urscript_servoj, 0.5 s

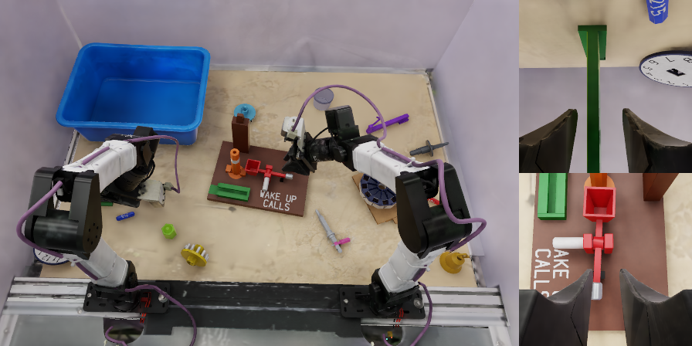R joints 19 98 58 -10 -49 -44, 338 -74 100, 15 84 -52, 99 -17 2, 25. L joints -6 93 53 -55 -34 81, 251 402 83, -2 56 -83, -100 -2 1, 43. Camera -158 -1 963, 47 0 -88, 2 -100 2
servoj([0.3244, 1.7095, 1.0104, -0.1806, -0.8476, -0.7701]) # right
rq_move(184) # right
servoj([-0.1084, 1.6236, 0.9243, -0.9572, -0.5908, 1.4148]) # left
rq_move(131) # left

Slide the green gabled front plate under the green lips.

rq_move(183) # right
servoj([-0.0381, 1.6642, 0.8464, -0.7693, -0.6061, 1.5148]) # left
